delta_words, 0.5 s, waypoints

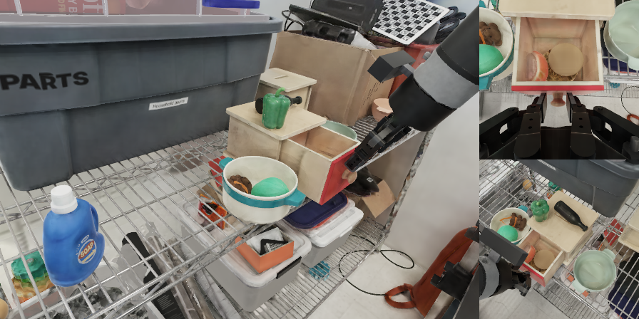R 230 249 456, -30 91 30, 70 -1 72, 26. Camera 346, 5 51 86, 100 -9 0

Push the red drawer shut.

R left 6 down 2 away 6 tipaway 0 close 1
